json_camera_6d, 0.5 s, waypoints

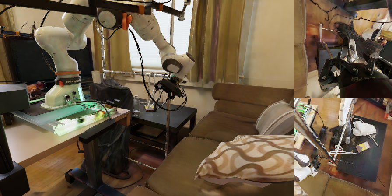R 92 -8 1119, -43 63 65, -82 -58 2, 89. Camera 596, 0 -96 -27
{"arm": {"position": [0.092, -0.008, 1.119], "rotation": [-0.388, 0.516, -0.764, -0.816, -0.578, 0.023], "gripper": 0.089}}

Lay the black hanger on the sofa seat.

{"arm": {"position": [0.066, 0.031, 1.166], "rotation": [-0.313, 0.520, -0.795, -0.830, -0.556, -0.037], "gripper": 0.040}}
